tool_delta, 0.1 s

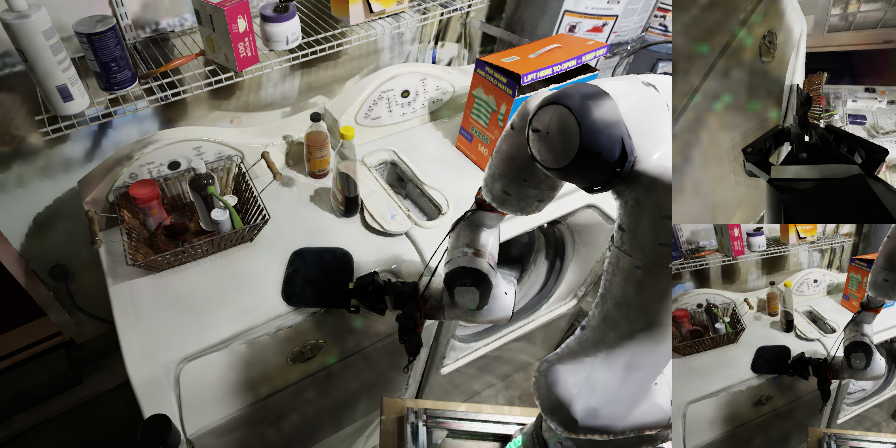R 12 837 573, -93 24 26, -23 -97 6, 10. Camera 850, -1 73 68, 100 1 0

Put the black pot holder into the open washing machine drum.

R502506497501500500490
